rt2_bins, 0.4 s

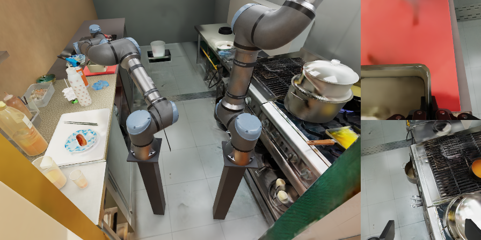R 377 -469 729, 48 0 -88, 2 -100 0, 88. L 796 747 115, 28 15 -95, 16 -98 -11, 8. Camera -593 0 800, 72 7 -69, 7 -100 -2

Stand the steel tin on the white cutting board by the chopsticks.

0 128 128 128 128 128 128 0 92 92 155 128 129 121 254
